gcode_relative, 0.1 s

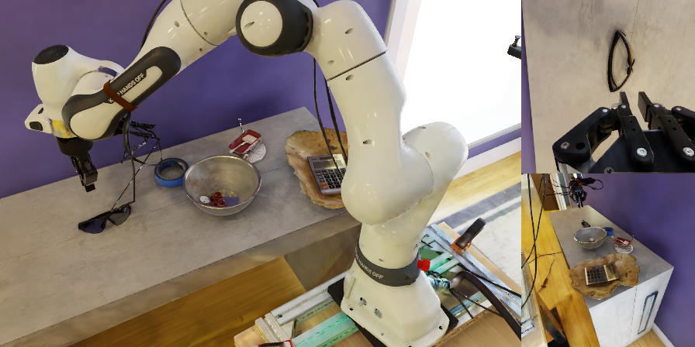R 547 418 152, 1 1 -100, -100 -5 -1, 19. Camera -431 562 1032, 62 -39 -68, -53 -85 0

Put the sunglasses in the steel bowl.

G91 G1 X0.1 Y-0.2 Z-0.5 A0.0 B0.0 C0.0 S19.1
